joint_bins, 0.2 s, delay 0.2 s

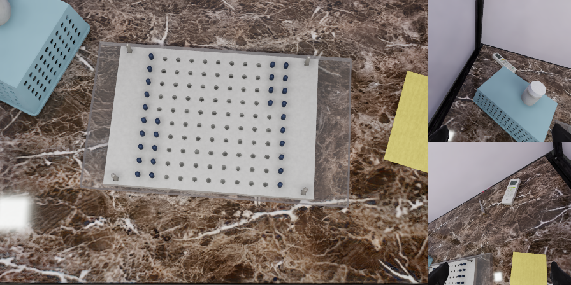R joints -1 41 44 -32 -13 29, 274 -379 254, 87 17 -47, -12 -84 -53, 95. L joints 5 36 46 -34 -1 -14, 259 421 274, 90 9 -42, 19 -96 21, 95. Camera 0 -4 875, 27 1 -96, 0 -100 -1

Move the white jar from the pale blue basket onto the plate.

128 128 128 128 128 128 255 131 135 98 186 157 146 236
